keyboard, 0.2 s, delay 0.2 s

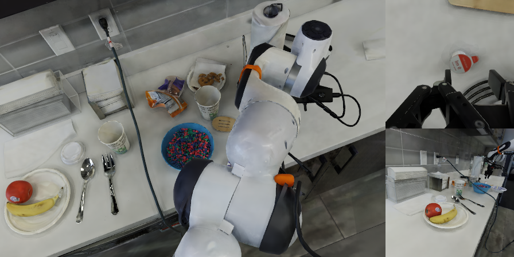R 228 875 589, 1 99 14, -100 1 5, 53. Camera 954, -11 87 49, 99 12 0

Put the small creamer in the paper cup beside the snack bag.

> d3 f18 w2 x1
